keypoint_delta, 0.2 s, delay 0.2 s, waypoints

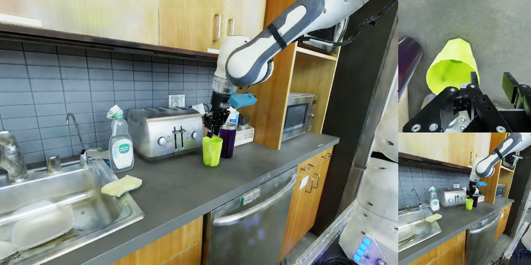R 62 210 718, -15 97 17, -64 4 -76, 36. Camera 494, 1 28 96, 100 -4 0

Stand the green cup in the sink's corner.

R489506518505499507498501501
